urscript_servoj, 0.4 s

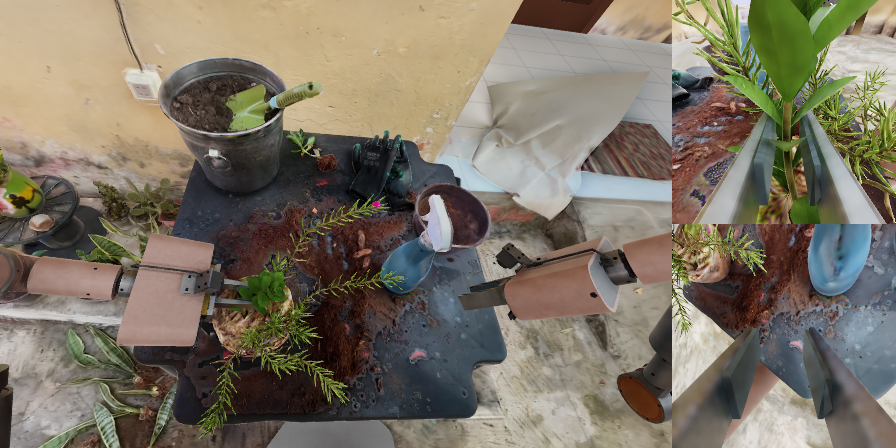R joints 135 -84 -102 -109 51 128 24, 371 -153 214, 13 44 -89, 42 -84 -35, 29. L joints -101 -88 91 -105 -75 101 65, 415 166 158, -7 -94 -34, -100 7 1, 15. Camera 269 117 605, 51 -17 -84, -12 -99 12
servoj([2.3641, -1.4746, -1.7868, -1.8950, 0.8831, 2.2332, 0.4114]) # right
rq_move(161) # right
servoj([-1.7693, -1.5397, 1.5950, -1.8359, -1.3139, 1.7628, 1.1329]) # left
rq_move(206) # left

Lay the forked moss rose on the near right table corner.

servoj([2.4657, -1.5774, -2.0525, -1.7967, 0.8606, 2.0377, 0.3859]) # right
rq_move(166) # right
rq_move(213) # left
